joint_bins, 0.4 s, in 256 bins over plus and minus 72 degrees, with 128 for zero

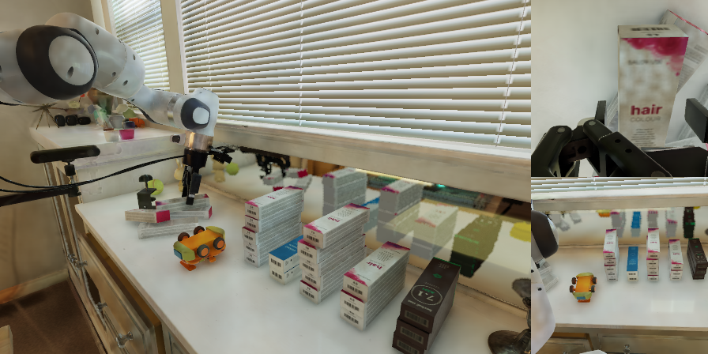R joints 31 53 -5 -63 13 103 -139, 609 369 55, -27 5 -96, -29 -96 3, 74. Camera 215 -469 388, 63 72 -28, 75 -66 -2

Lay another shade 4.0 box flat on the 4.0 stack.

128 128 128 128 128 128 128 99
